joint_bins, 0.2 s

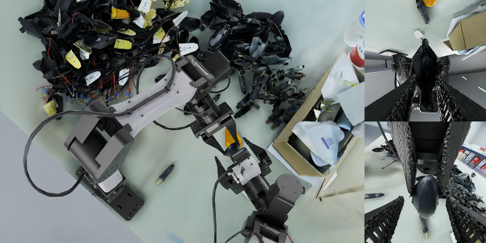R joints 16 75 26 17 -49 -38, 271 9 128, 34 87 -36, 94 -28 21, 82. L joints -7 98 71 -67 59 -72, 269 23 162, -14 -84 -52, 94 -29 20, 37. Camera 77 6 1052, 18 15 -97, 65 -76 0

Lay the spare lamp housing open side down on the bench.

128 128 127 129 128 128 221 128 128 129 127 128 128 71
